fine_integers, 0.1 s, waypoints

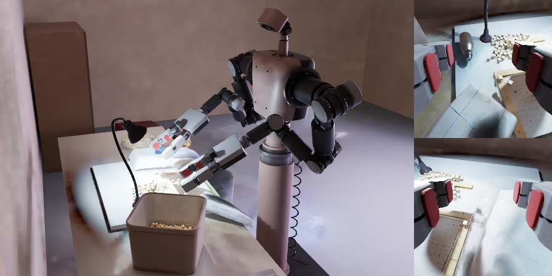R 515 -160 102, 83 20 -53, 21 -98 -3, 106. L 497 170 104, 83 -19 -53, -23 -97 -2, 106. Camera 945 1681 851, -32 -88 -34, -94 34 0
51457,-15967,10210,-26216,-2511,-14552,10600,49747,17033,10417,26468,-3259,14732,10552

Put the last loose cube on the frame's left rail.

51458,-15966,10211,-26193,-2469,-14622,10598,49652,17066,10232,26557,-3416,14688,10560
